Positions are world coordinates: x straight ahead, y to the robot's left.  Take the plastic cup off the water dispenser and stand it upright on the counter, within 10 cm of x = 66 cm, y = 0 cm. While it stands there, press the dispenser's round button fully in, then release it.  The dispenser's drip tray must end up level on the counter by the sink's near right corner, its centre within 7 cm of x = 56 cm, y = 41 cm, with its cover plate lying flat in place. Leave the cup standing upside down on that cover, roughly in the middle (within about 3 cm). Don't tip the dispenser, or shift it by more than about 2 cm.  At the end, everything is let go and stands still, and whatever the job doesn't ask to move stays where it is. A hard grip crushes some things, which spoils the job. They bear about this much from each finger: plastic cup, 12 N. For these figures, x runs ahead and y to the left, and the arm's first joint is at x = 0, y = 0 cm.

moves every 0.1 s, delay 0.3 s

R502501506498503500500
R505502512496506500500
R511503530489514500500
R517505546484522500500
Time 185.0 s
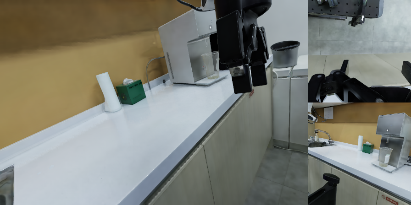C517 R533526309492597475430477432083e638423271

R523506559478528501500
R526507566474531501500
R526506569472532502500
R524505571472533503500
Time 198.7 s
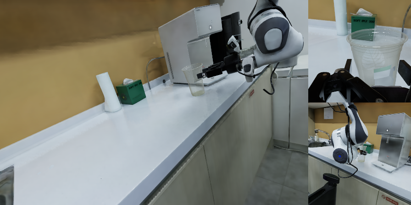C517 R539537424412514545546500589074e599427330

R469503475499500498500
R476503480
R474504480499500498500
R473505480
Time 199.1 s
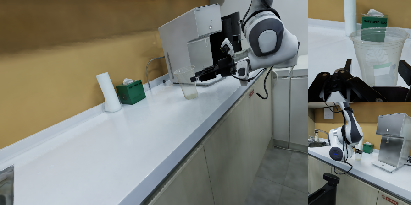C517 R530538418411514543543500590074e597426328

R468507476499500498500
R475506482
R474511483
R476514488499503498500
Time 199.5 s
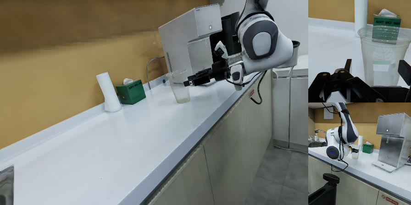C517 R521538411410514541541500591074e595426326

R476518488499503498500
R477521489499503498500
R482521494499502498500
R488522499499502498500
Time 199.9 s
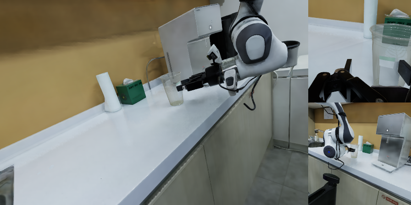C517 R513539405409514540540500592074e593426325

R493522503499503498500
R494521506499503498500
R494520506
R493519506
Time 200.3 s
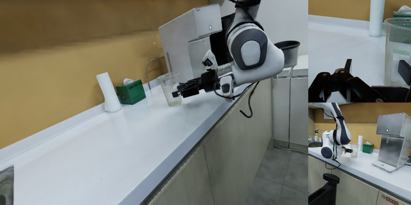C517 R509543401409515539540500592074e590428326

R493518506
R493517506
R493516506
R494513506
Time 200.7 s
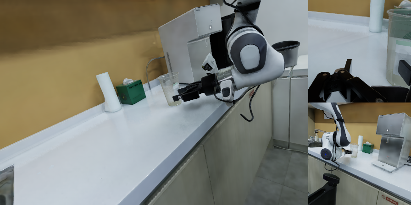C517 R509547401410516540540500592074e588429328

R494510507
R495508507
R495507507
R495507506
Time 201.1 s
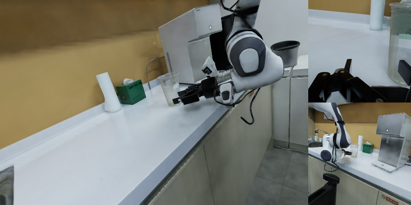C517 R508549401410516540540500592074e587430329

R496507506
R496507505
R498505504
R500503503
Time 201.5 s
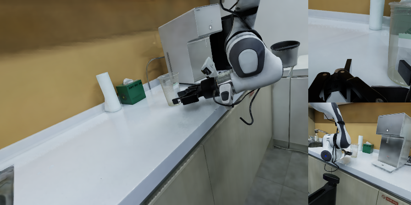C517 R508550402410516541541500591074e587431330

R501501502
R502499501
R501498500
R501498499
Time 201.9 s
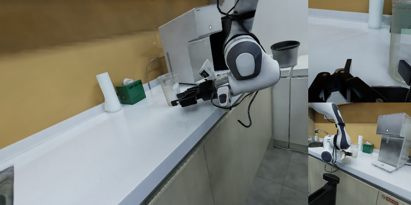C517 R507552403410516541542500591074e585432331

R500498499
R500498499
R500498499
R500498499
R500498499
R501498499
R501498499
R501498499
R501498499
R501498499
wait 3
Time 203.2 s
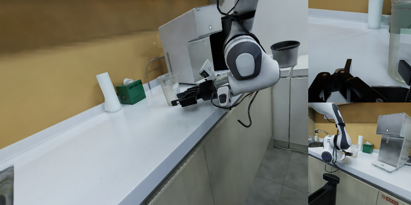C517 R507551403410516541542500591074e585432331

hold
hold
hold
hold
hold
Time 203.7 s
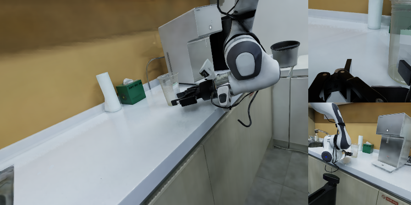C517 R507551403410516541542500591074e585432330

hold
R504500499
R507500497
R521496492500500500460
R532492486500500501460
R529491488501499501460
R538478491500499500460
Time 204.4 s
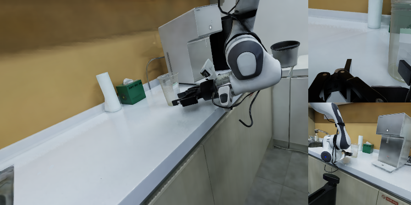C517 R509551402411517542542500591072e586431330

R545466496500499499460
R549452508499500498460
R550442520498502497463
R547437529496505496472
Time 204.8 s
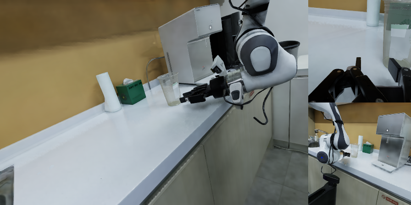C517 R518548399410517541542499591037e592427325

R544436533496508495480
R542438534495509494489
R541440535495510494500
R541442538495510493500
